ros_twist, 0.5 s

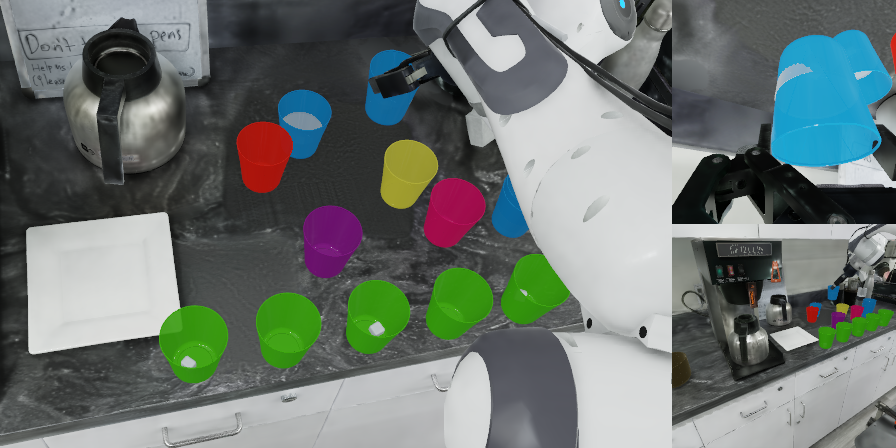R 792 -181 188, 53 31 -79, -48 88 2, 74. Camera 178 164 854, 49 -26 -83, -24 -96 15

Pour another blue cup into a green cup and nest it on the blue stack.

twist: {linear: {x: -0.137, y: -0.031, z: -0.004}, angular: {x: 0.00, y: 0.01, z: 0.13}}
gripper: {position: 0.034}
